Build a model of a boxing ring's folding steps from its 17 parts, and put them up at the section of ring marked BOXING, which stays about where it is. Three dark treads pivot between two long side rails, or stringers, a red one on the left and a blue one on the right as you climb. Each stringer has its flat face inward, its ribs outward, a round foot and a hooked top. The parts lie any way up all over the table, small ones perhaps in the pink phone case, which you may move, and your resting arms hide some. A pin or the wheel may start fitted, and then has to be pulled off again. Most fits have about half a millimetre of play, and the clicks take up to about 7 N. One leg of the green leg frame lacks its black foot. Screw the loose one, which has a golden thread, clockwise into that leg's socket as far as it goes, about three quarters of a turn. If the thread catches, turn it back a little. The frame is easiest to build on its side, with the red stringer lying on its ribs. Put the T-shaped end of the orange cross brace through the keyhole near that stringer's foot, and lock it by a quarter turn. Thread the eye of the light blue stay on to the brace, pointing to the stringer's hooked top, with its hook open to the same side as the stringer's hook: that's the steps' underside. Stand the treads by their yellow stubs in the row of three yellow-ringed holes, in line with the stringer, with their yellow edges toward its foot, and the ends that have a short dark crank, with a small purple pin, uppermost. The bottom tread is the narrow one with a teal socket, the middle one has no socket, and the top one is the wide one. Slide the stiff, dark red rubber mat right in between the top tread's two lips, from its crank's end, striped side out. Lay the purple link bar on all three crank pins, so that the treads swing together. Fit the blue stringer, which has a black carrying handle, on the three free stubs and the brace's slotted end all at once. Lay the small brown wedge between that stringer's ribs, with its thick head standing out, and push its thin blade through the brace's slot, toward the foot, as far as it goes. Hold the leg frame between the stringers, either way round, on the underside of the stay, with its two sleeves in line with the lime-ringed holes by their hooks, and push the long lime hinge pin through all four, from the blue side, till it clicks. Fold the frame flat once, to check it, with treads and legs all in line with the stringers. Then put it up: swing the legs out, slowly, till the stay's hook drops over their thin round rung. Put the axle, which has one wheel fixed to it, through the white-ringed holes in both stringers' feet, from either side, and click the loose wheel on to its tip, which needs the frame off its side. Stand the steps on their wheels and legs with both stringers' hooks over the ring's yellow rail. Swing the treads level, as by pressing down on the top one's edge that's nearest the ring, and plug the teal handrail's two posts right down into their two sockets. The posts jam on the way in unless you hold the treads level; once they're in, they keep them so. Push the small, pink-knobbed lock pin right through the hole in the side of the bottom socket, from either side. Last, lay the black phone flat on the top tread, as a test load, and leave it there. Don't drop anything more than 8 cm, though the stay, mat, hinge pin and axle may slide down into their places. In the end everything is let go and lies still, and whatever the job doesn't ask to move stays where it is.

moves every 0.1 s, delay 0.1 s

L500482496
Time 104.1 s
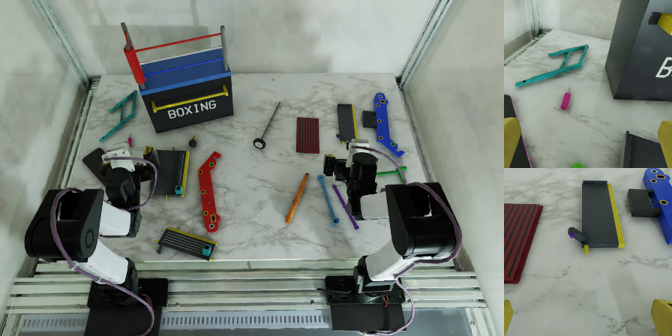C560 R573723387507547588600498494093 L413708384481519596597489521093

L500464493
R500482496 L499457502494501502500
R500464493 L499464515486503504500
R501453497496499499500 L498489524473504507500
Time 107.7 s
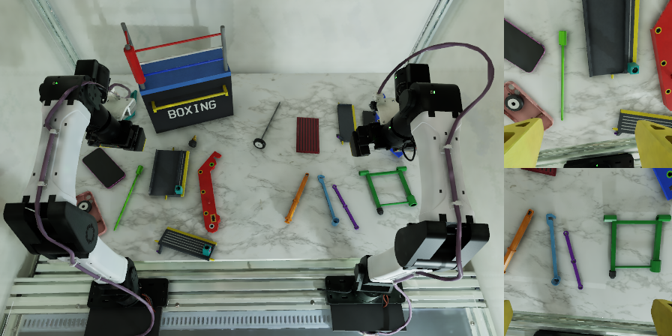C560 R576674361498597524599500512093 L423679367507598518599495485062

L532531513496489500500
L525526512497491501500
L523527509497489501500
L526527508498489502500
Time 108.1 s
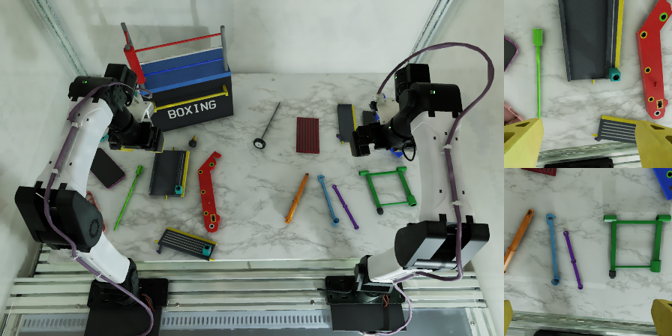C560 R576674361498597524599500512093 L433686370509599512599492491062

L531532506496488502500
L525527505497491503500
L523528504498490503500
L524528502498489504500
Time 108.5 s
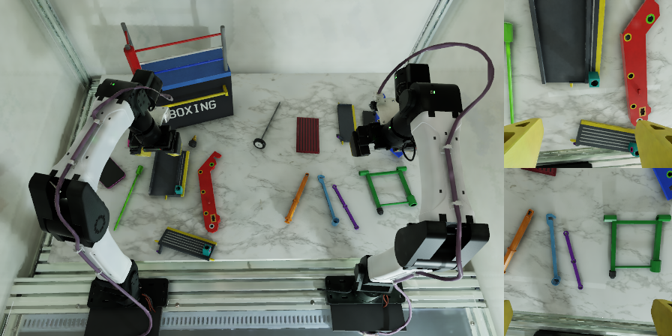C560 R576674361498597524599500512093 L442692370510599508600491497062

L529533500497488505500
L524528500498491505500
L522529498498490505500
L521528496499489506500
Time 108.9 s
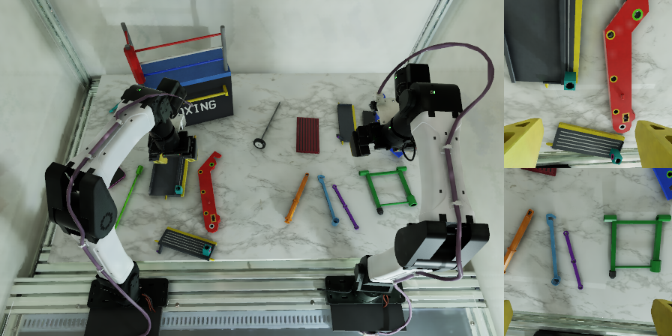C560 R576674361498597524599500512093 L452699369509600504600491503062

L522530495499489506500
L522530494498491506500
L516526495499491506500
L511522496500492506500
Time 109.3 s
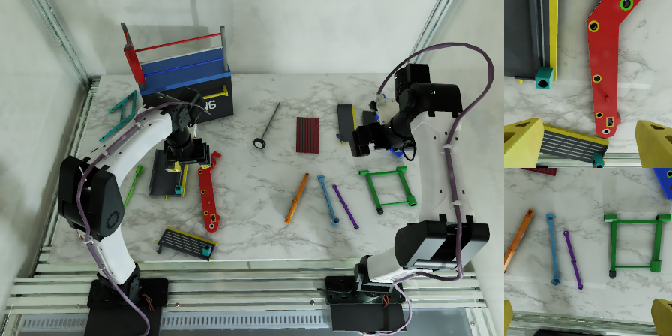C560 R576674361497597524599500512093 L460705367507600500599493510062

L508520496501493506500
L506519496501494506500
L503518496501495506500
L502517497500495506500
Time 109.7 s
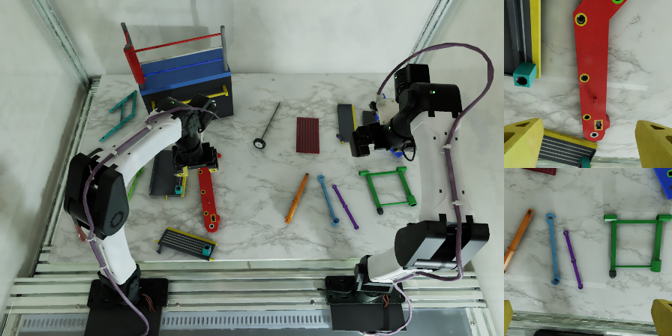C560 R576674361497597523599500512093 L464709365506600500599494514062

L502516497501496506500
L502516497501496506500
L502516496501496506500
L500515497501497506500
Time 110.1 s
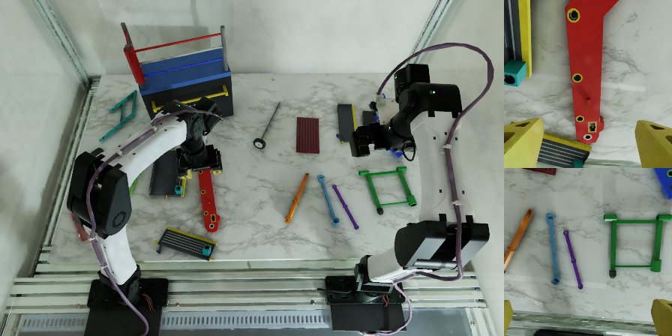C560 R576674361497597523599500512093 L467710365506600500599495516062

L497514498501497506500
L495512499501498506500
L495511499501498506500
L494511499501498506500
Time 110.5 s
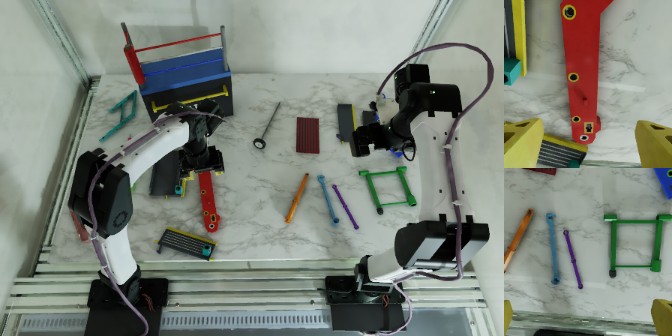C560 R576674361497597523599500512093 L468711364505600499598495517062

L494511499501498506500
L495509499501499505500
L497505500501499503500
L499502500
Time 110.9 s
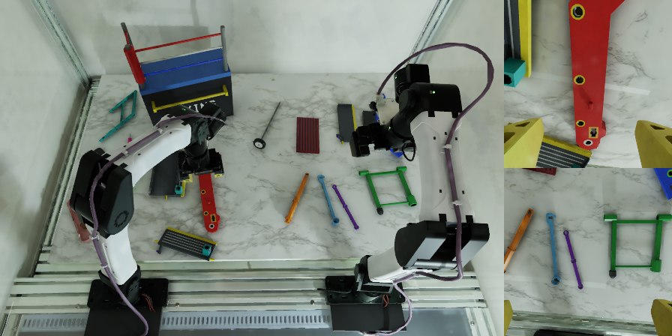C560 R576674361497597523599500512093 L467714364501600500598499518062

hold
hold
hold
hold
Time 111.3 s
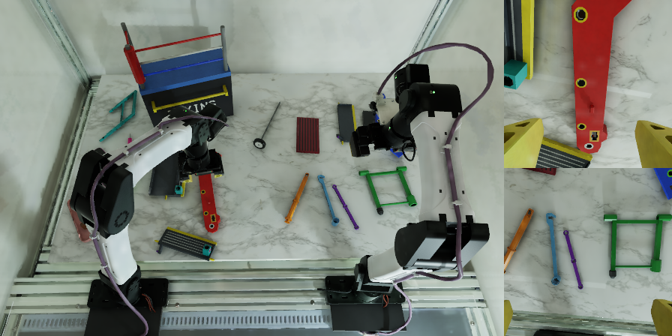C560 R576674361497597523599500512093 L466714364500600500598500519062

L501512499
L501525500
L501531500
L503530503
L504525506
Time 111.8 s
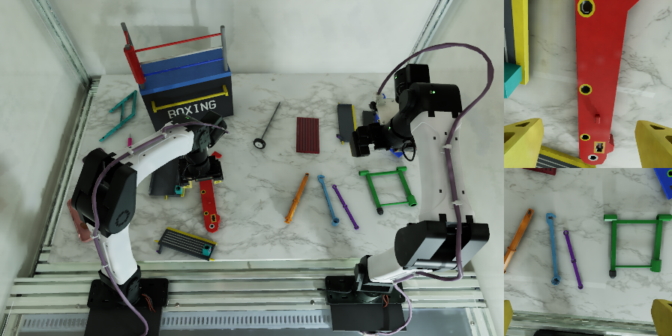C560 R576674361497597523599500512093 L465721363499600498598502519062

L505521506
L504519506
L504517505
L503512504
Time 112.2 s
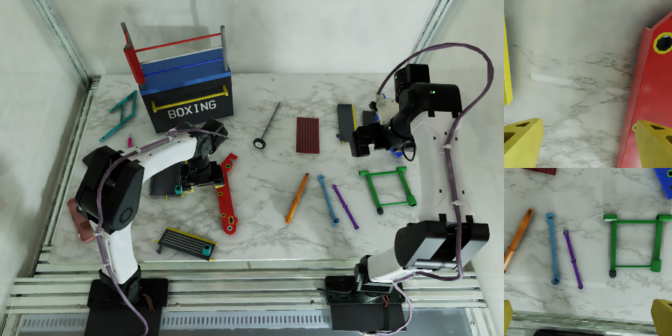C560 R576674361497597523599500512093 L466728363499600499598501519062

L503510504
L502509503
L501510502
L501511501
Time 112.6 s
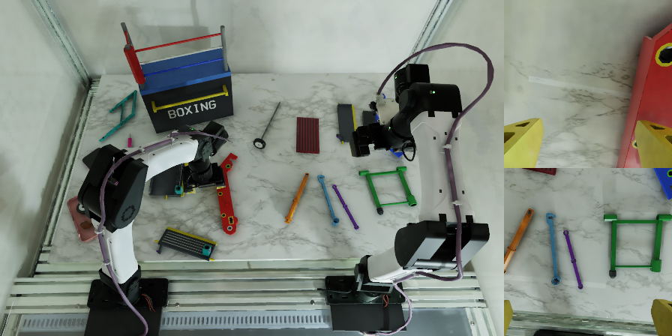C560 R576674361497597523599500512093 L466731364500600500598500519062

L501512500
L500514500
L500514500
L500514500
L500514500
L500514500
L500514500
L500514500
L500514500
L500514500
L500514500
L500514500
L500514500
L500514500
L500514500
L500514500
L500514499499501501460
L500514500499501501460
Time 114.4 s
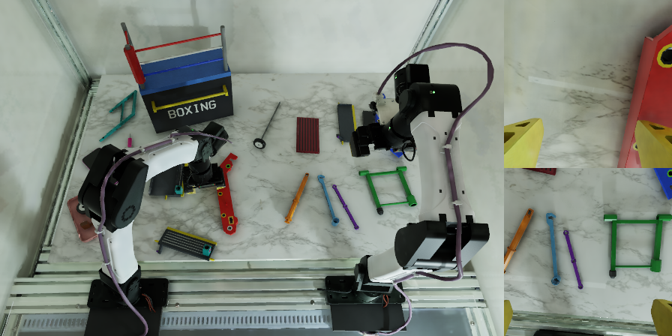C560 R576674361497597523599500512093 L467732364501600501598499519052

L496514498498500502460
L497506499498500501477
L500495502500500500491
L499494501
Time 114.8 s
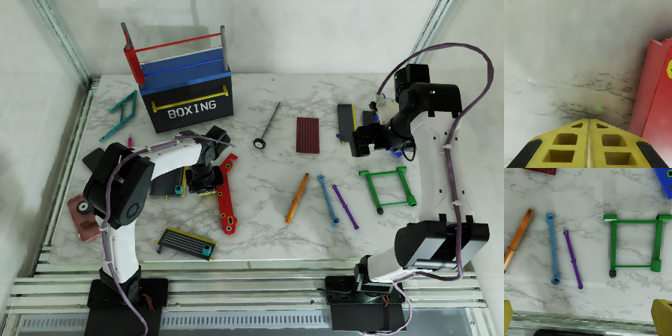C560 R576674361497597523599500512093 L467736364500600500598500518000

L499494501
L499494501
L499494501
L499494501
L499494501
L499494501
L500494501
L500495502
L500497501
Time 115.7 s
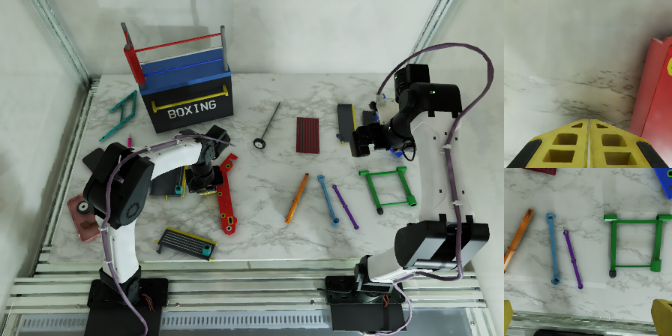C560 R576674361497597523599500512093 L467735364499600499598501518000

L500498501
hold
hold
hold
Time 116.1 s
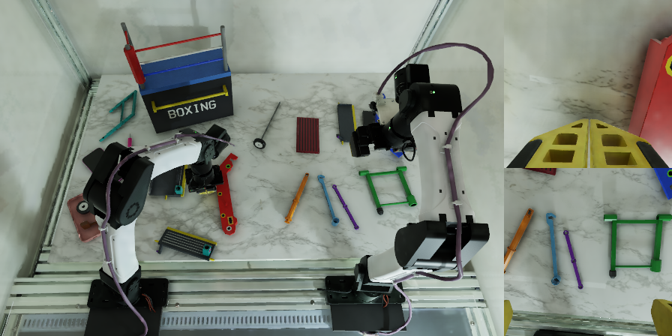C560 R576674361497597523599500512093 L467735364499600499598501518000

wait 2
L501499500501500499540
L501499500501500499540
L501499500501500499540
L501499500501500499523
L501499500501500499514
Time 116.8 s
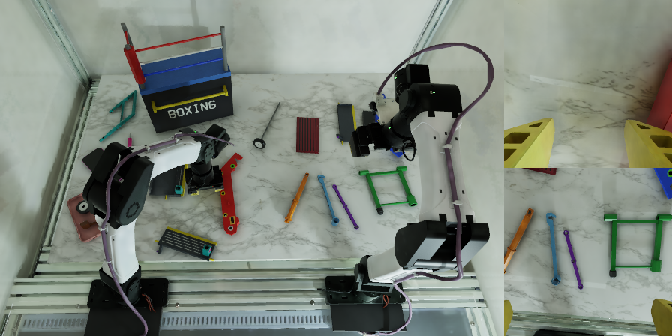C560 R576674361497597523599500512093 L467735364499600499598501519052

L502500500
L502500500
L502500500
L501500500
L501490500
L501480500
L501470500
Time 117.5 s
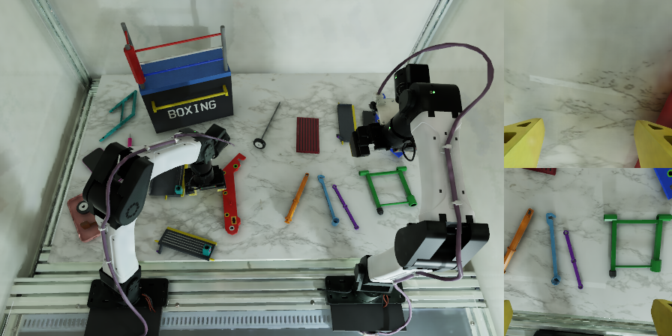C560 R576674361497597523599500512093 L467734364499600499598501519060

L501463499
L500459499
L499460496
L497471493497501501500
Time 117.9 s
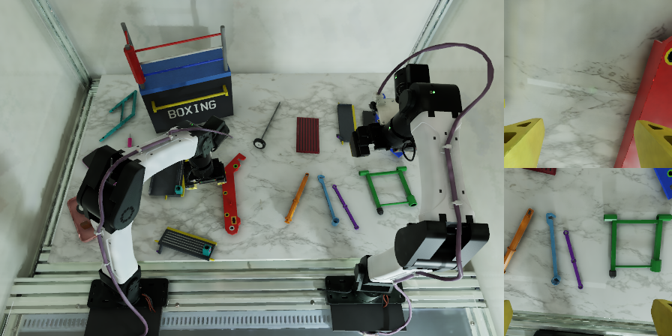C560 R576674361497597523599500512093 L468726366501600502598498519060

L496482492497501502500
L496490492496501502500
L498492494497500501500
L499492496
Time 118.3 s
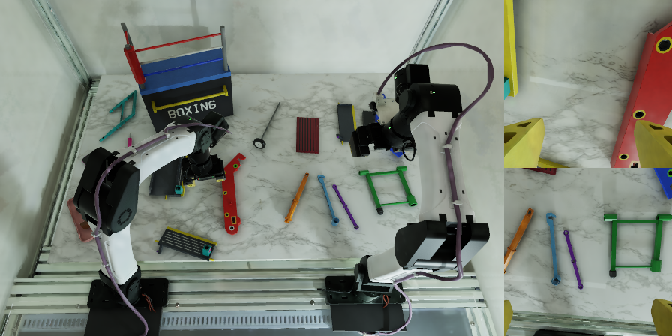C560 R576674361497597523599500512093 L467722365500600501598499519060

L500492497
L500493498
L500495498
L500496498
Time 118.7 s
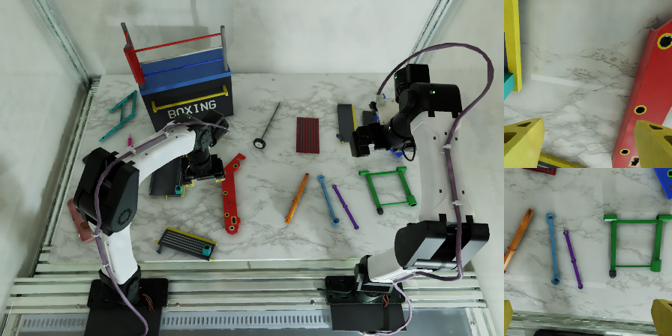C560 R576674361497597523599500512093 L467720364500600500598500518060

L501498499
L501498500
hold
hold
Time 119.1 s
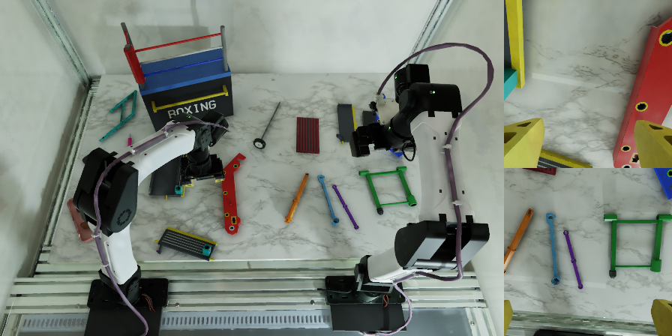C560 R576674361497597523599500512093 L467720364499600500598501518060

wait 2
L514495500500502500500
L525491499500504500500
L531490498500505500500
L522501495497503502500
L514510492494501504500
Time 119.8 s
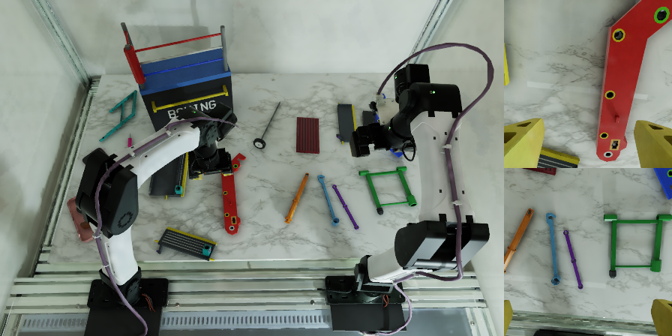C560 R576674361497597523599500512093 L473713366503600505599496514060

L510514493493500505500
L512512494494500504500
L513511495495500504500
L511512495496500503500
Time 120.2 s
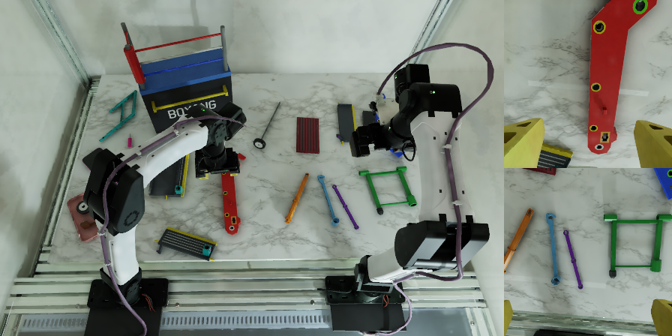C560 R576674361497597523599500512093 L479711365503600504599497511060

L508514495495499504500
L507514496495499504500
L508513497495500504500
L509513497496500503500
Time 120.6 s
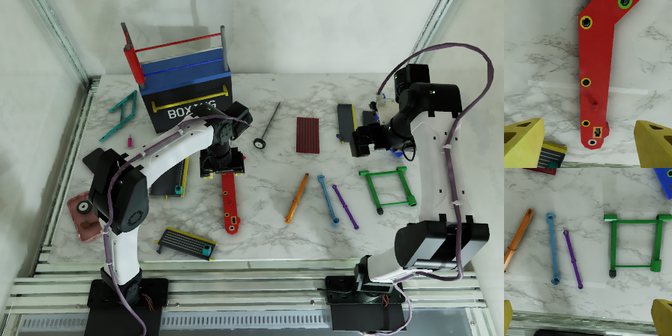C560 R576674361497597523599500512093 L482710364502600504599497510060

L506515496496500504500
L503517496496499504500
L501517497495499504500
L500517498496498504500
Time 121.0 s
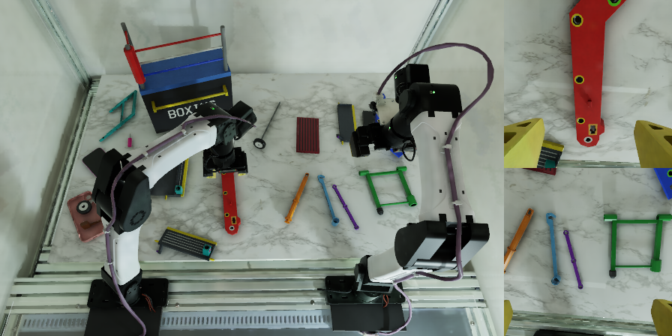C560 R576674361497597523599500512093 L483709364503600504600497508060

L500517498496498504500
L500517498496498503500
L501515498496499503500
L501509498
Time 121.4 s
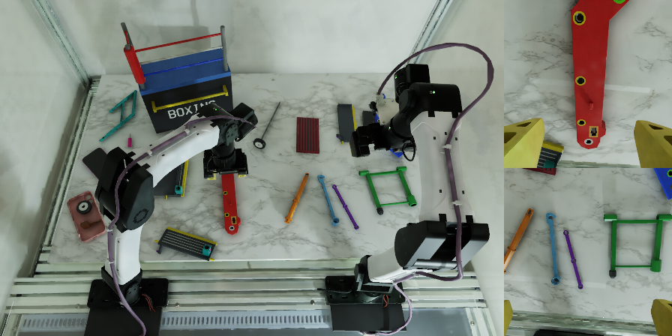C560 R576674361497597523599500512093 L483712364500600501600500510060

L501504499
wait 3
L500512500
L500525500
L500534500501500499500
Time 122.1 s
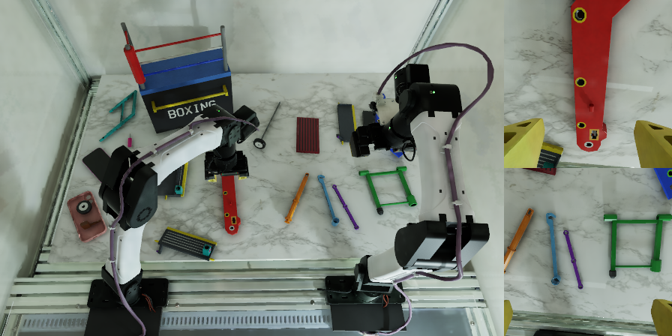C560 R576674361497597523599500512093 L483714363499600500599501510060

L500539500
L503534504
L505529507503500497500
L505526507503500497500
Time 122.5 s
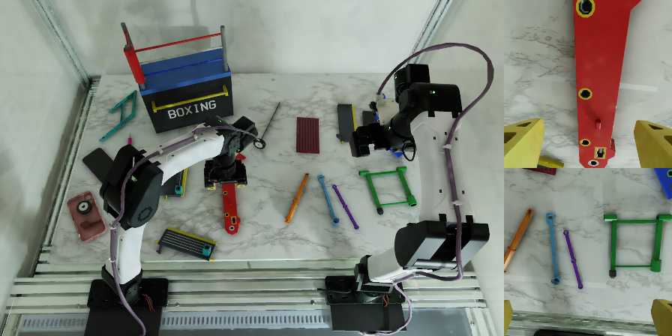C560 R576674361497597523599500512093 L482723362498600498599502510060

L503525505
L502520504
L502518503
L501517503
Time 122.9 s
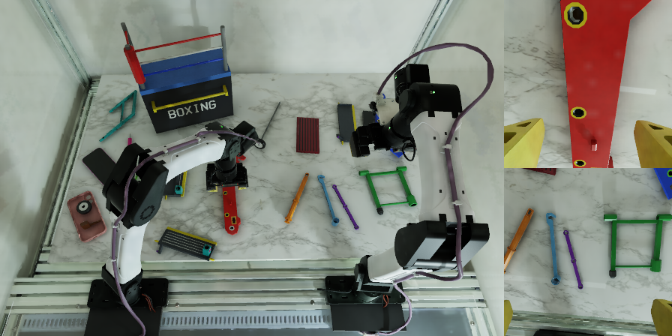C560 R576674361497597523599500512093 L483728363499600499599501510060

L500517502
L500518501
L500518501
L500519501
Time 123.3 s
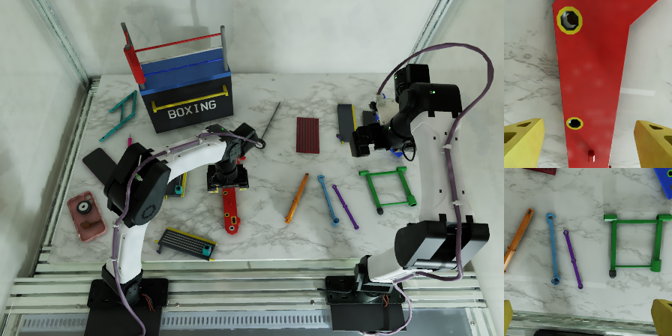C560 R576674361497597523599500512093 L483730363499600500599501510060

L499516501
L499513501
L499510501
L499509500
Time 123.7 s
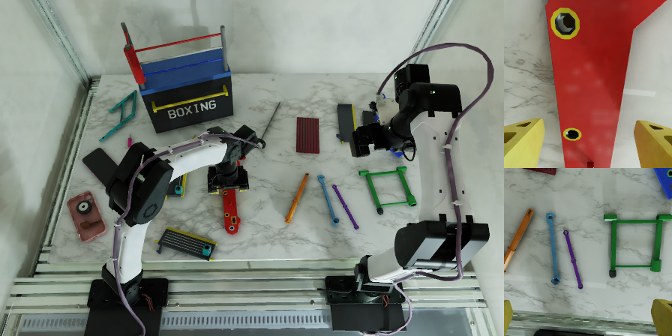C560 R576674361497597523599500512093 L484732363500600500599500510060

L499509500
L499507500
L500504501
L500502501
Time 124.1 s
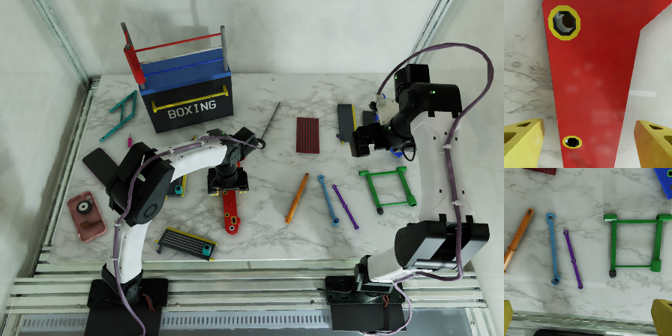C560 R576674361497597523599500512093 L483734363500600500599500510060

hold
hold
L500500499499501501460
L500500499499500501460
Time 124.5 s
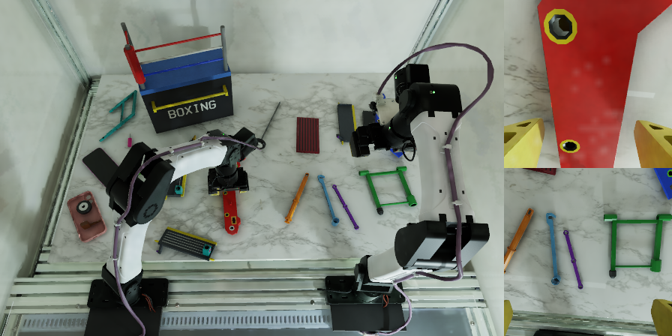C560 R576674361497597523599500512093 L484735363500600501599500510060

L499500499499500501460
L499500500500500501463
L499500499500500501463
L499500499500500501463
